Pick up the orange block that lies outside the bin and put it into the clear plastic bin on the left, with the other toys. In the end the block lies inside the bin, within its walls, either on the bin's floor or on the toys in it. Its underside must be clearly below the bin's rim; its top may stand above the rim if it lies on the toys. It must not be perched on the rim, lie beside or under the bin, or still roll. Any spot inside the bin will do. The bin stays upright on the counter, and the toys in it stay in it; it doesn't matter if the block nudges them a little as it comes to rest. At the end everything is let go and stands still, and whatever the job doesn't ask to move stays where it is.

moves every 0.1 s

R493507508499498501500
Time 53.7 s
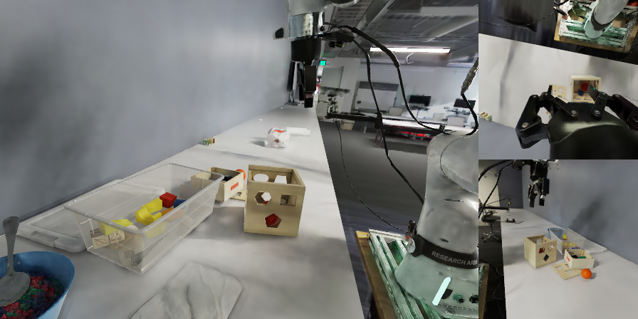C517 R547512425519597513494514401088e644448370

R487513516497497502500
R475525530495494505500
R465535541493492506500
R457543549491490508500
R453547553490489508500
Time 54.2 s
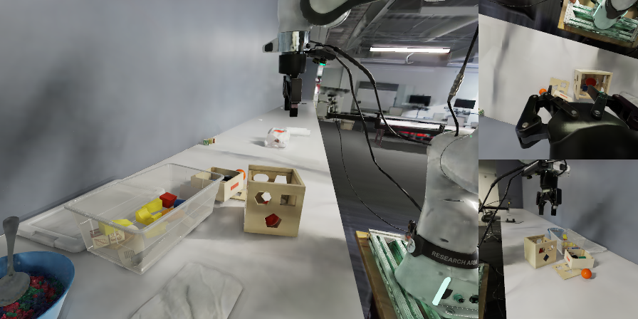C517 R538522437511599508501508400088e636447375

R450547555490489508500
R448545556491489508500
R446544557491489508500
R446546558491488508500
R448549557491488508500
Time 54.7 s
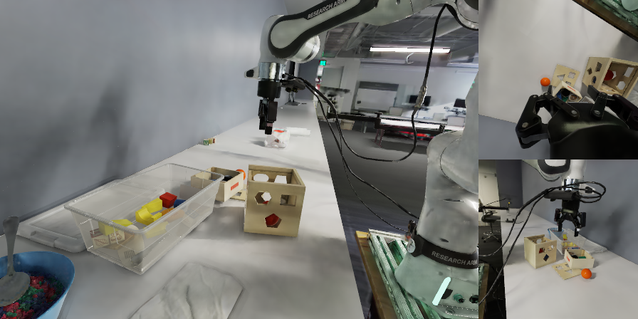C517 R522541455500600496514496401088e616448385

R450551556492488508500
R456550550494490507500
R461547544496492506500
R469538534498495504500
R475529527499497503500
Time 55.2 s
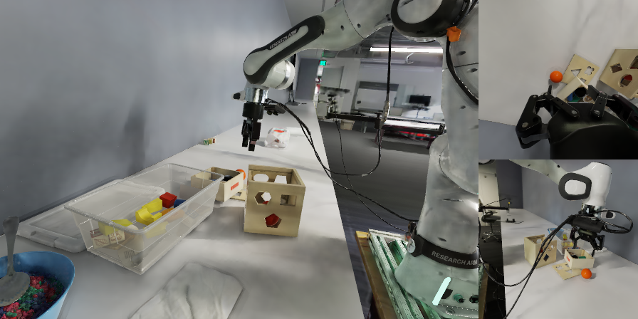C517 R510560469494599488523489403088e595455395

R481515518
R486504512
R490497508
R492495506
R493495505
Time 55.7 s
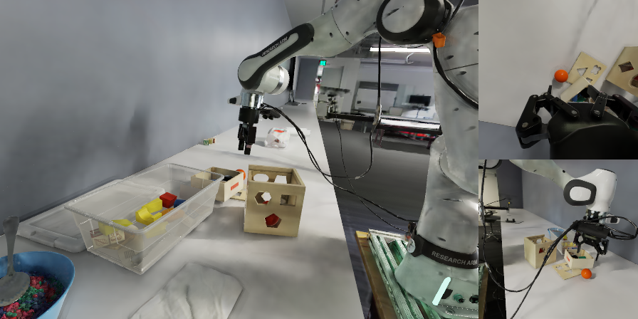C517 R507563472494599488524490404088e591458398

R495497504
R497499502
R498501501
hold
hold
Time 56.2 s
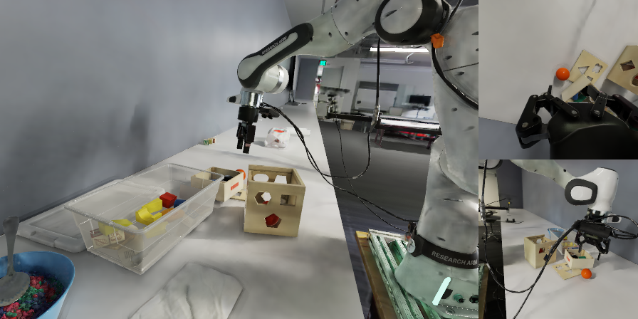C517 R506562473492599488525490404088e590458398

hold
hold
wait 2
R501510500500498500500
R500520501501495500500
R499535501501492500500
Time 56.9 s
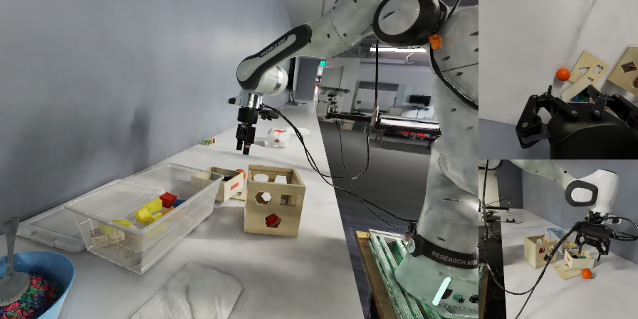C517 R506565473493599487528490404088e589459399

R498546502501490501500
R499551501501492501500
R500551500501494501500
R501544498501496501500
R501536497
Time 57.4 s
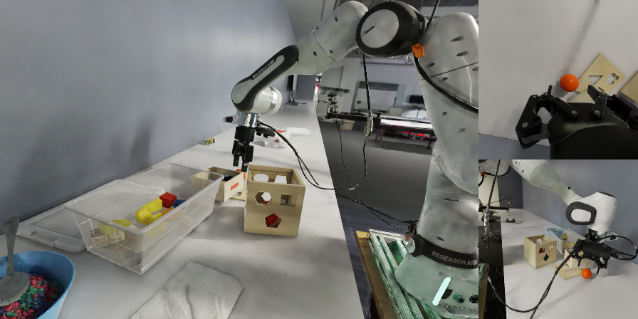C517 R505582474494599487536490407088e583464402

R501526497
R502519497
R502511497
R503505497
R503502497
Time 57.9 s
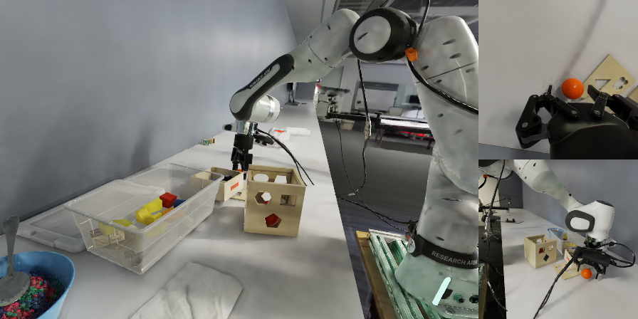C517 R505588473494599487537490408088e581467404

R503500498
R503500497
R503500497
R503500497
R503499497
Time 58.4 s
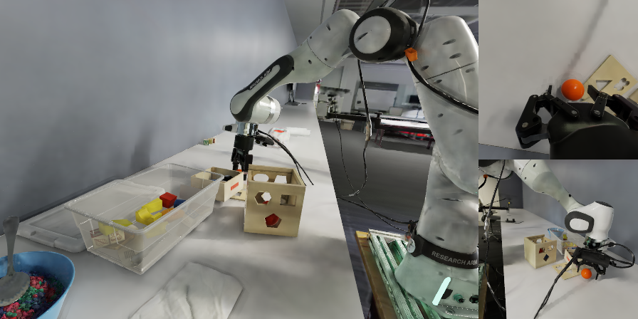C517 R505589474493599488537491407088e581467404

R502497497
R501496497
R501496498
R501498499
hold
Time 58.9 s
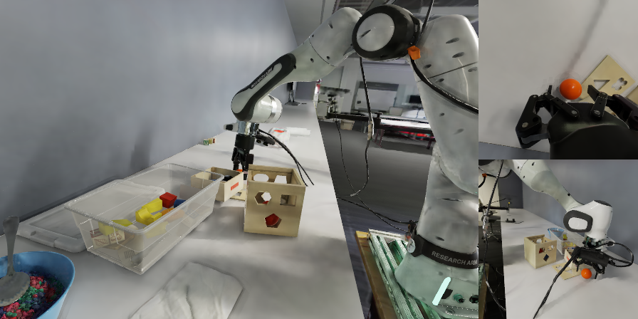C517 R505588473493599488537491407088e582466403

hold
hold
hold
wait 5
R499501501500500500460
R499500501500500500460
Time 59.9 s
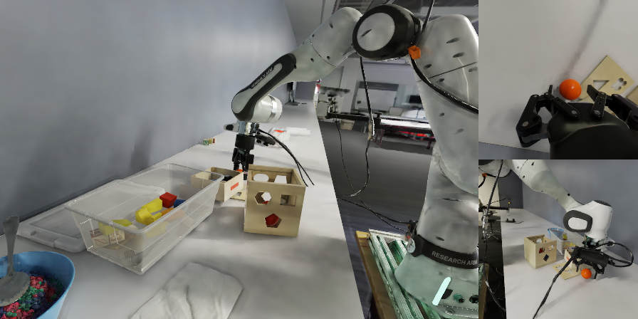C517 R506588473493599488537491407080e582466403

R499500501500500500460
R499500501500500500460
R499499501500500500460
R499499501500500500460
R499499501500500500460
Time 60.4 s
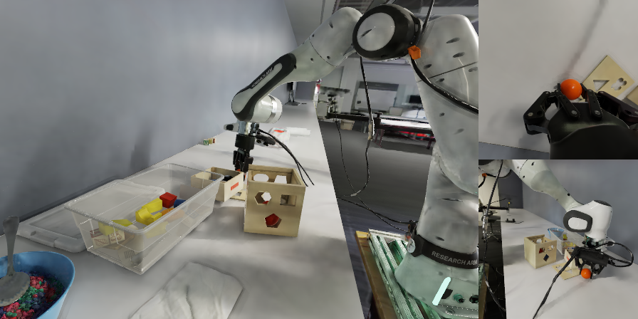C517 R506588473493599488537491407050e582466403

R499499501500500500460
R499489501500500500460
R499480501
R500459500
R502441499
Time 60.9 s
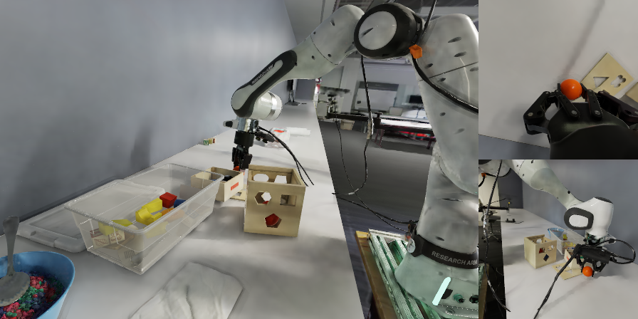C517 R504584473491599488538492408050e583464402

R503424494
R503415489
R498418475500503497490
R492426462500504496490
R483446445501510495490
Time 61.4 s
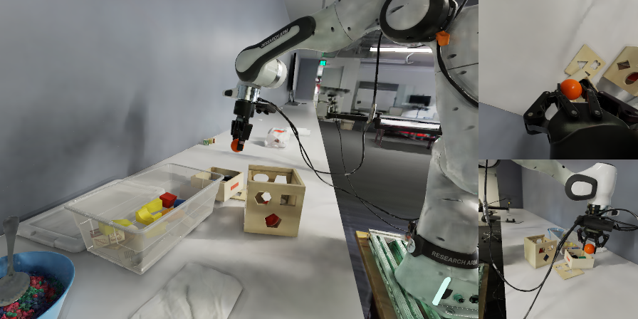C517 R500555468489599488537492407050e592457397

R477463434502516494490
R473482427502520493490
R474495424502521492490
R476502425503522493490
R477503428503523493490
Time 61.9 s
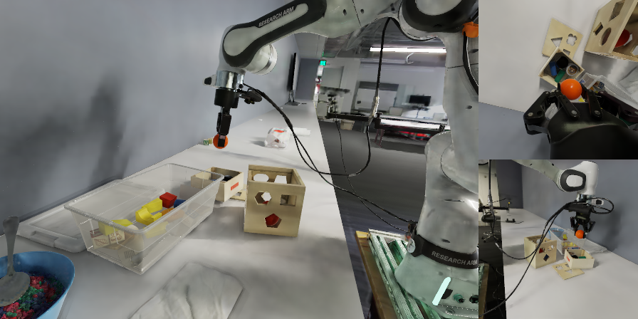C517 R486549440493599491515492401050e593455388

R476503430504523494490
R474501431505523495490
R472501432505523495490
R470502433505523496490
R467502436505523496490
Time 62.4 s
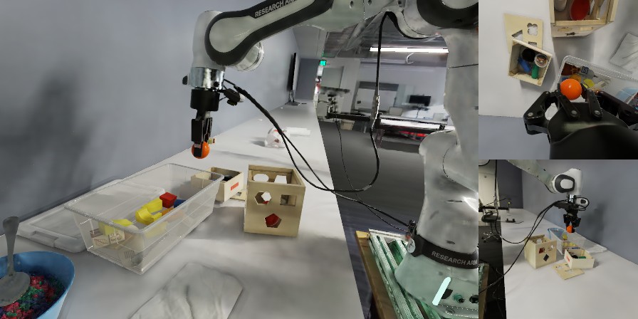C517 R474549411496600494488494401050e590455382

R465503439505523495490
R467504447505520495490
R471504454505517495490
R477503467504512495490
R482502476504507496490
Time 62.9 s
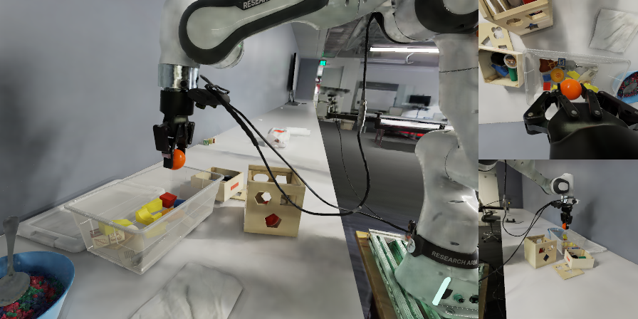C517 R463550389497600497470496405050e583459377

R490501489504505496490
R495500498503503496490
R500500502503503497490
R501499504503503497490
R502499504503503497490
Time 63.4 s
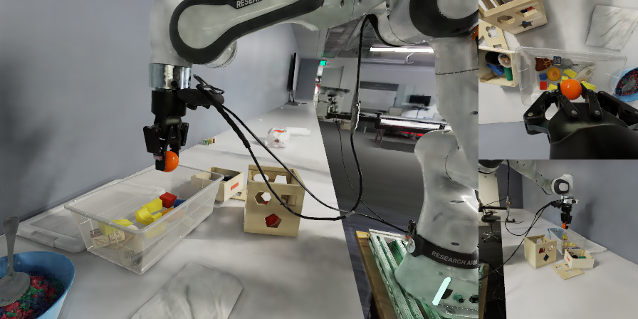C517 R461550387498600497468497405050e580460376

R503499504503503497490
R502500503503502497490
hold
hold
hold
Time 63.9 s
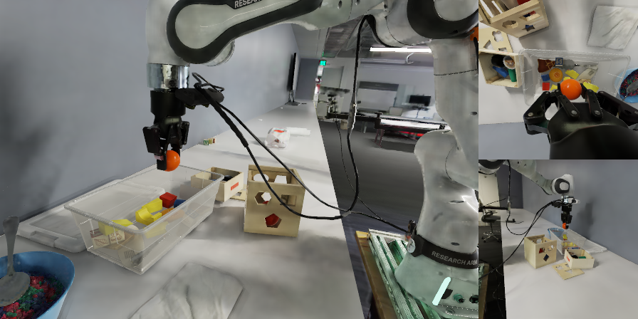C517 R461550387500600500466500406050e579461376

hold
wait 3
R501512500
R501525500
R501544500
R500558500
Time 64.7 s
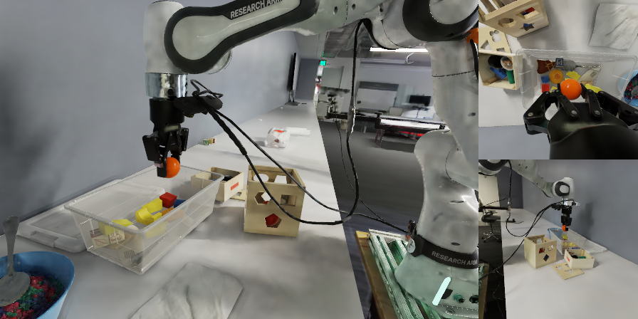C517 R461557388502600501466501406050e577463376

R500564500
R500563500
R500554499
R501545498498500503490
R501533497498500503490
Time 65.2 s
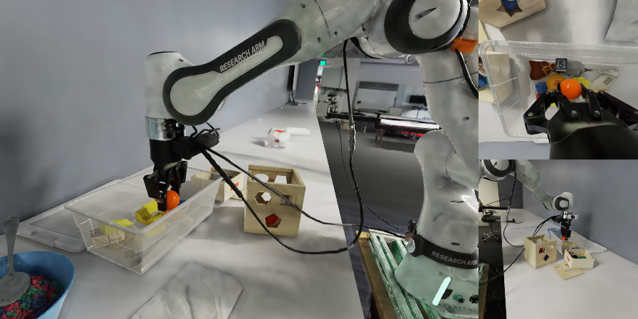C517 R461578388503600502466503406050e571468376

R501525497498500503490
R501514496498500503490
R501507496498500503490
R501503496497500503490
R501501496497500503490
